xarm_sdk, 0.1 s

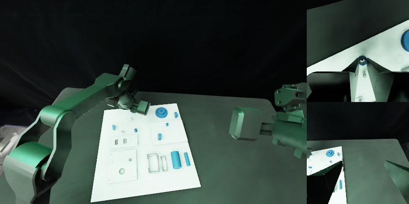R 347 -250 284, 76 1 -65, -1 -100 -2, 86. L 511 126 51, 31 -7 -95, -23 -97 0, 11. Camera 151 -14 558, 63 6 -78, 9 -100 -1
right.set_servo_cartesian([346.8, -249.5, 283.6, -178.6, -49.1, -1.4])
right.set_gripper_position(848)
left.set_servo_cartesian([511.3, 126.3, 51.3, 179.9, -18.4, -13.4])
left.set_gripper_position(112)

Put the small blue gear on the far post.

left.set_servo_cartesian([511.3, 126.3, 47.4, 179.9, -18.3, -13.3])
left.set_gripper_position(25)
